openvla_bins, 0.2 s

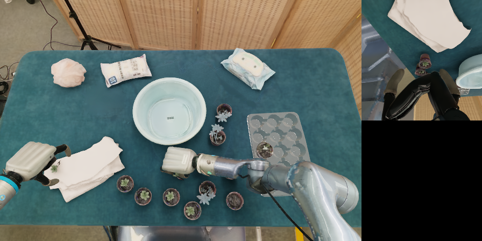R -16 186 832, -10 73 67, -96 -25 12, 20, tips -17 98 113, -35 116 140, -29 81 87, -42 78 75, -55 82 61. L -345 135 689, 53 45 72, 28 -89 36, 67, tips 33 81 127, 49 138 137, 46 76 89, 53 76 66, 69 76 56. Camera 859, -2 -37 -93

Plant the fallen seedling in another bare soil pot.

127 125 122 137 127 124 45 128 128 128 128 128 128 128 128 128 128 128 128 128 128 128 128 128 128 128 128 128 197 128 128 128 128 128 128 128 128 128 128 128 128 128 128 128
